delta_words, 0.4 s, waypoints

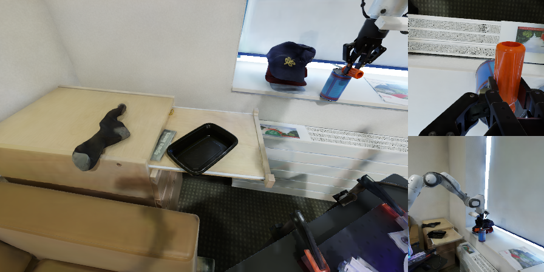R 566 233 664, 0 100 -3, -100 0 7, 29. Camera 406, 3 66 75, 100 -5 0

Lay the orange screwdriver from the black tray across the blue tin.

R left 1 near 3 tipaway 0 close 29
